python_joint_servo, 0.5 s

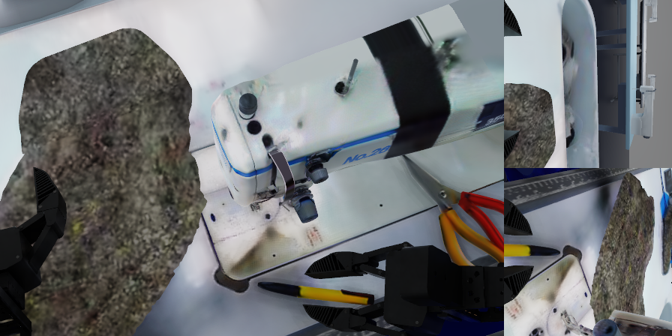R joints 30 -60 22 -143 -19 26 11, 233 -65 23, 38 73 -57, 89 -45 2, 34. L joints 20 10 4 -136 9 37 -4, 472 232 106, 95 -13 -29, -13 -99 1, 94. Camera 149 49 762, 33 -12 -94, -36 -93 0
right.servo_j([0.528, -1.040, 0.379, -2.499, -0.333, 0.460, 0.197])
right.gripper.move(0.034)
left.servo_j([0.357, 0.169, 0.069, -2.367, 0.164, 0.654, -0.065])
left.gripper.move(0.094)

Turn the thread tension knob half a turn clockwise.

right.servo_j([0.421, -1.213, 0.521, -2.772, 0.074, 0.709, 0.156])
